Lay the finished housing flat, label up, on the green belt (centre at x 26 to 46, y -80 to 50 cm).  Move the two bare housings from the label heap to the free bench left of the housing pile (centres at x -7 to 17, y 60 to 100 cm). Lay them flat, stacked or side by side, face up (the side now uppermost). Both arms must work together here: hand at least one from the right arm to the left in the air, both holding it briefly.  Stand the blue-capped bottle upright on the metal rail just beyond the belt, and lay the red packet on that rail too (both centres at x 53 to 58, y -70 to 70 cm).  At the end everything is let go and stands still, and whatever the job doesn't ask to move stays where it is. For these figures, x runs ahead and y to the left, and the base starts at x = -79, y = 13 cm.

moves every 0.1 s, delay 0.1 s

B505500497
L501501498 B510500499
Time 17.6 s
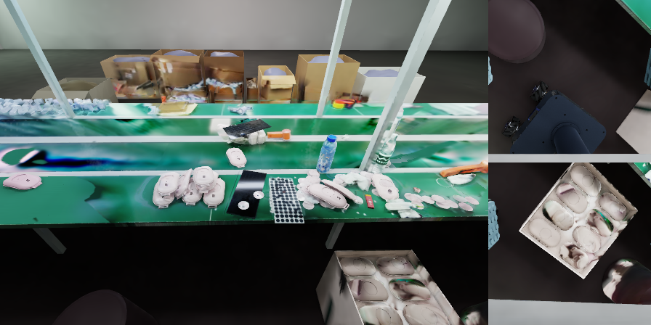C537 R624569312502595532576478561086 L377568313501595532576478561086 E500537

L501502498 B515501499
B518501500
B519501500
B519502500
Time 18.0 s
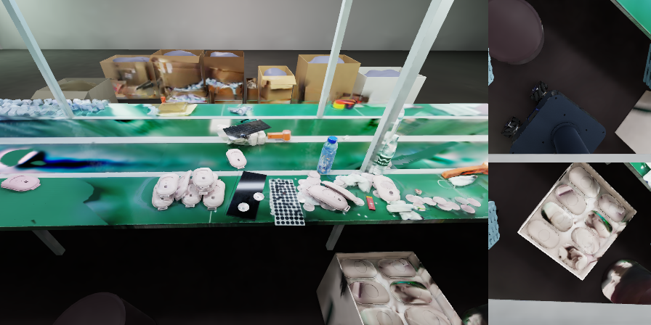C538 R623568315502595532576478561086 L376568315501595532576478561086 E500537

B519502500
B519502500
B519502500
B518502500
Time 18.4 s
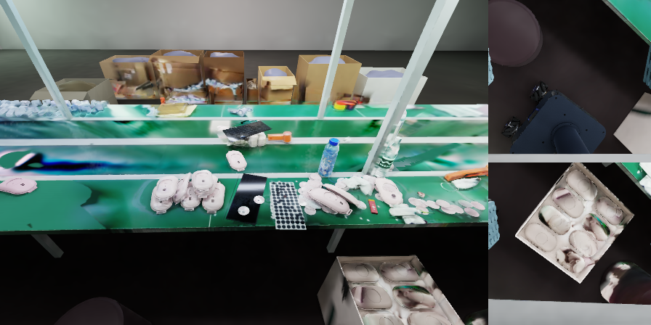C537 R623570314501595532576478562086 L376569313501595532576478561086 E500537

B518502500
B518502500
B519503500
B519503500
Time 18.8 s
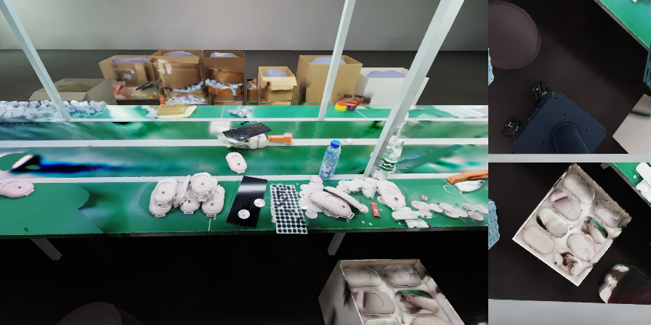C537 R623568313502595532576478561086 L376567314501595532576478561086 E500537

B519503500
B519502500
B519502500
B519502500
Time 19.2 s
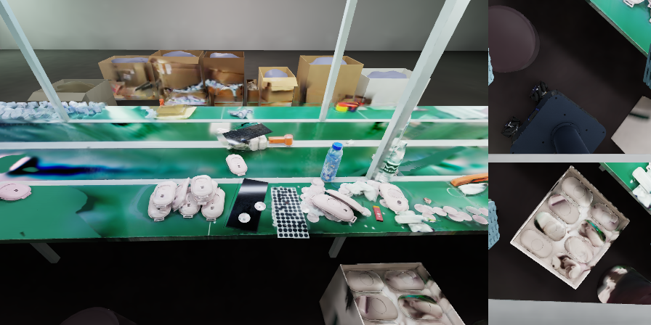C538 R625569307502595532576478561086 L378568307501595532576478561086 E500537

B519502500
B519502500
B518502500
B518502500
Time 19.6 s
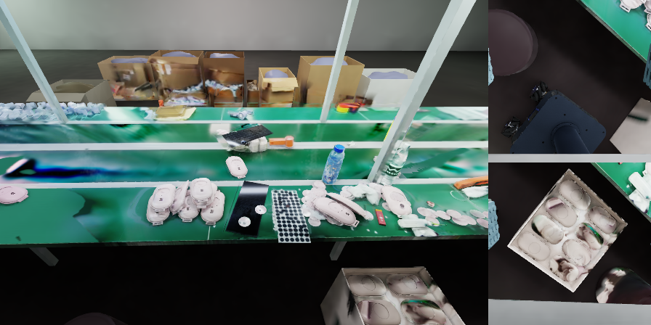C537 R624567314502595532576478561086 L378566316502595532577478560086 E500537

B518503500
B519503500
B519503500
B519502500
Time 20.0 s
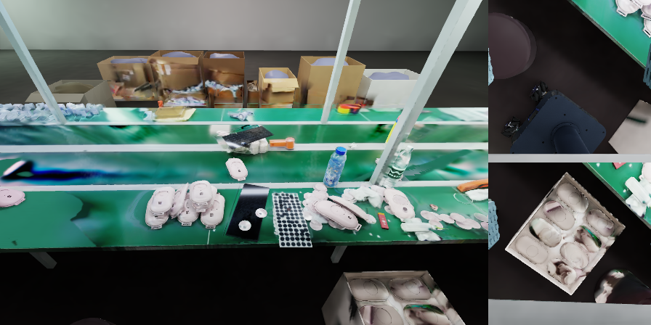C537 R626569309502595532577478560086 L380569312502595532577478560086 E500537

B519502500
B519502500
B519502500
B519502500
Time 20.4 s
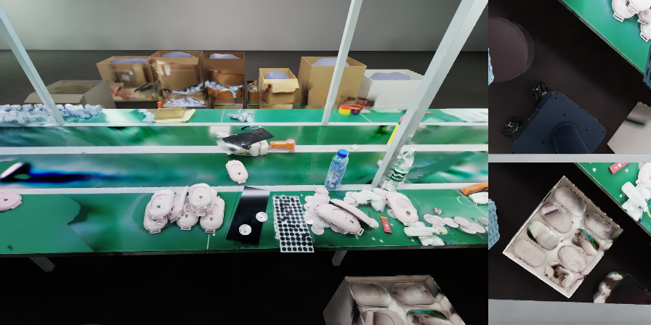C538 R626569312501595532576478562086 L379569311501595532576478561086 E500537

B519502500
B518503500
B518503500
B518503500
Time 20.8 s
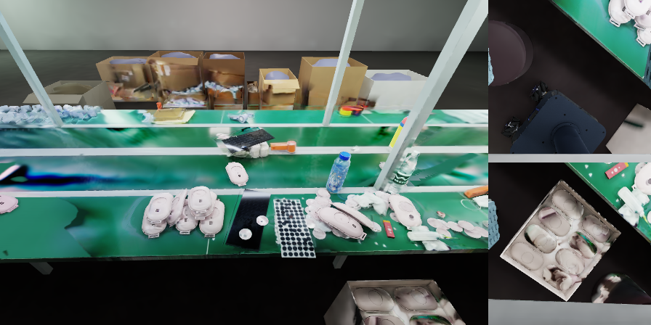C537 R620571310502595532576478561086 L374570312502595532577478560086 E500537

B519502500
B519502500
B519502500
B519502500
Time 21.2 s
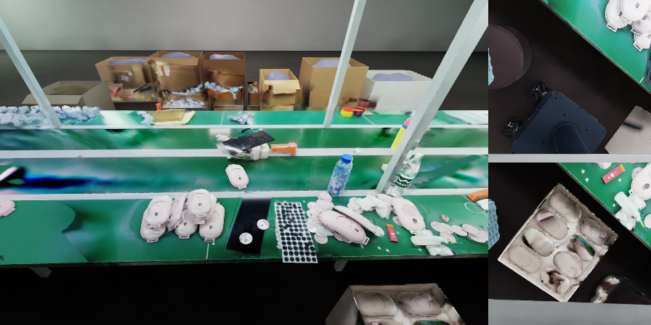C537 R623568313501595532575478562086 L377568310501595532576478562086 E500537

B519502500
B519502500
B519502500
B519503500
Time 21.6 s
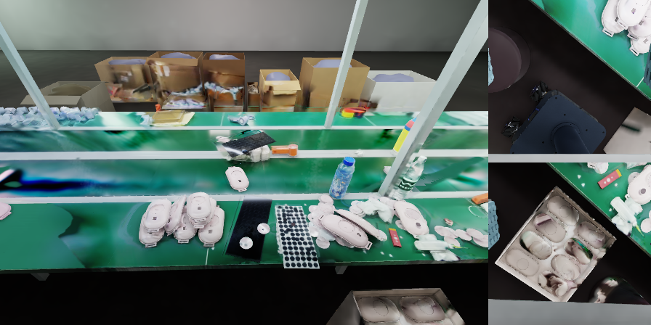C537 R624569314502595532576478561086 L377568314501595532576478561086 E500537

B518503500
B518503500
B518502500
B519502500
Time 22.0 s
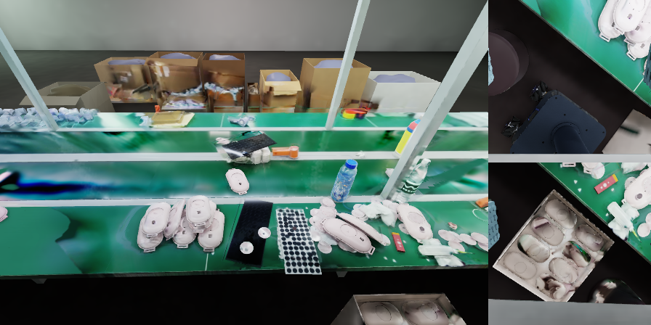C538 R621567315501595532575478562086 L374567313501595532576478562086 E500537

B519502500
B519502500
B519502500
B519502500
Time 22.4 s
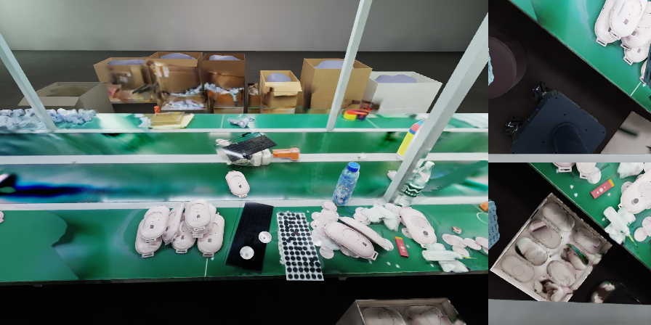C538 R623569313502595532576478561086 L376568314501595532576478561086 E500537

B519502500
B519503500
B519503500
B518503500
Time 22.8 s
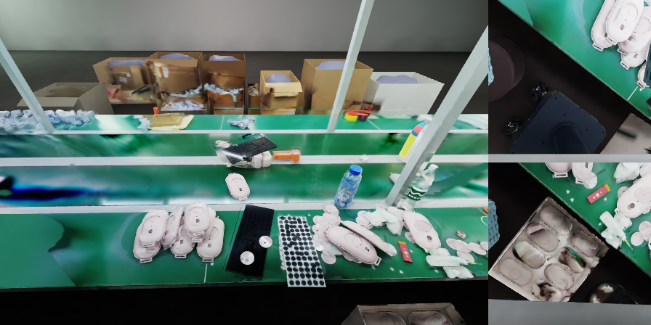C538 R617570311502595532576478561086 L370569312501595532576478561086 E500537

B518502500
B518502500
B519502500
B519502500
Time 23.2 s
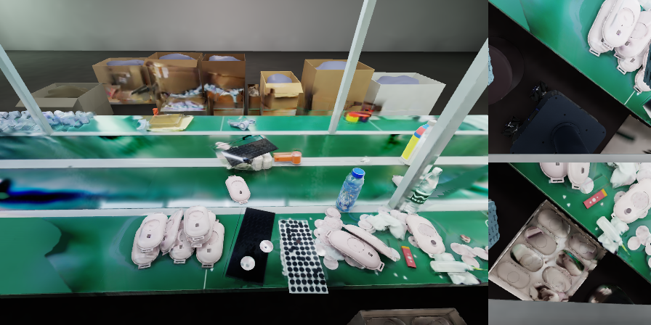C538 R626566313502595532576478561086 L379565313501595532576478561086 E500537

B519502500
B519502500
B519502500
B519503500
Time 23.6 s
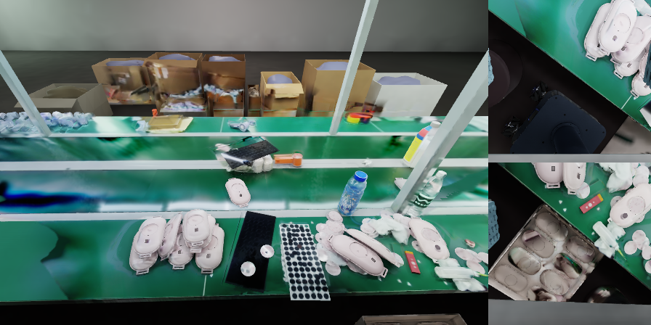C537 R621569315502595532576478561086 L374568315501595532576478561086 E500537

B519503500
B519503500
B518502500
B518502500
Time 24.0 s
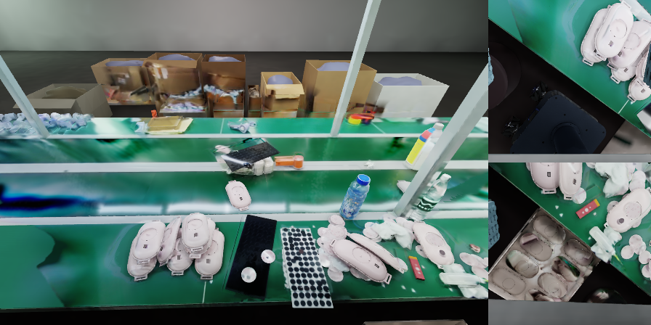C537 R623571312502595532576478561086 L377570314502595532577478560086 E500537

B518502500
B519502500
B514502500
B509502500
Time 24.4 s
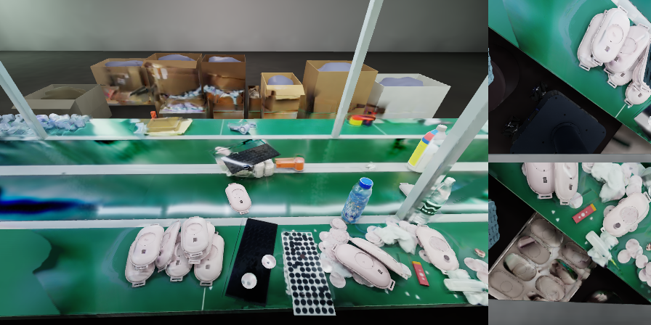C537 R623570314501595532575478562086 L376570312501595532576478562086 E500537

hold
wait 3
L501499502
L504498505499498500500
L508496509499496499500
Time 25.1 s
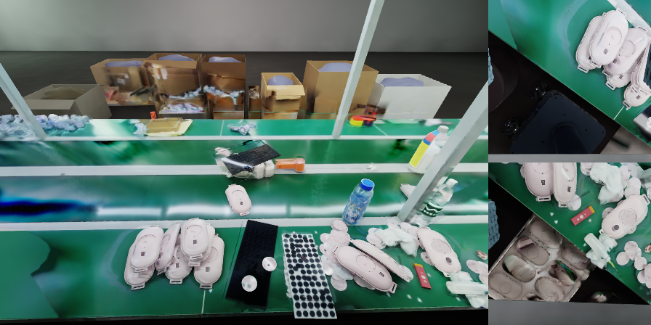C537 R622571313501595532576478562086 L375570313501595531575479563086 E500537

L513494514499494499500
L518494518498492499500
L524494522497492499500
L530495525497491499500
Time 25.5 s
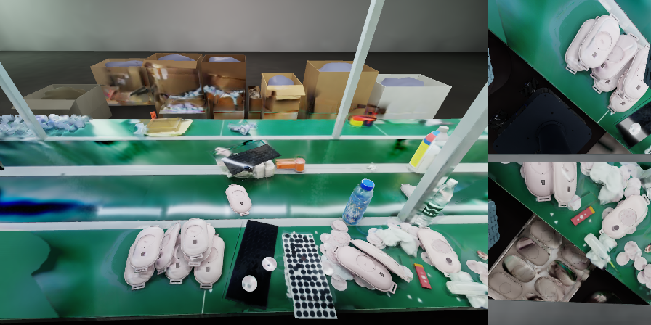C537 R622571313501595532576478562086 L383567320500596529566479572086 E500537

L537498527497489499500
L544501527496489499500
L551504527496489498500
L558509526496488498500
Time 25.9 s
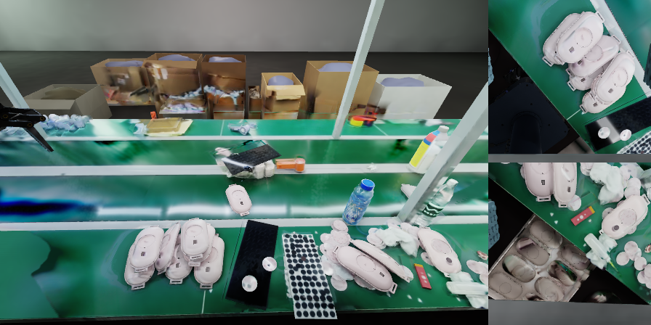C537 R622571313501595532576478562086 L400567332498597524551481584086 E500537

L563514523495487498500
L568519518495488498500
L571524513495488498500
L573528508495488498500
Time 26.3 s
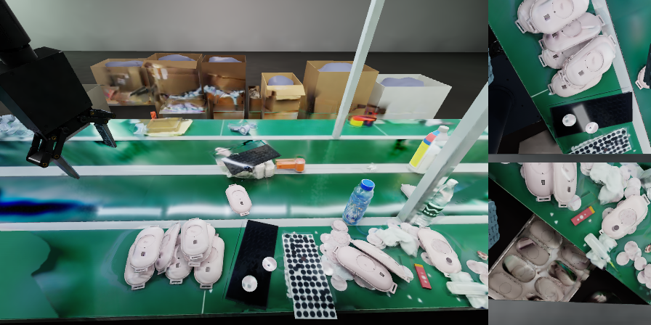C537 R622571313501595532576478562086 L428574340498599517532485594086 E500537

L572530502494489498500
L570532497494489498500
L567532492495490499500
L562531487495491499500
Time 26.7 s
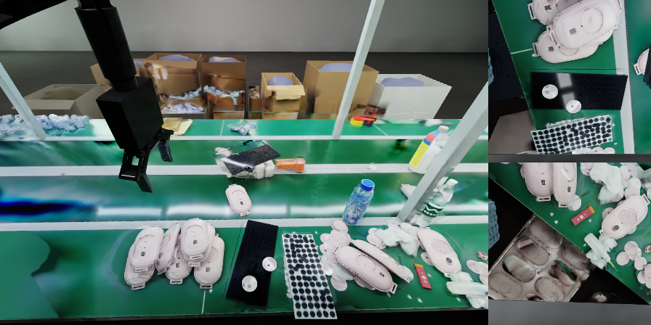C537 R622571313501595532576478562086 L460588340499600508512493599086 E500537

L555529485495492499500
L547525485496493499500
L538521485497494499500
L527516488497496499500
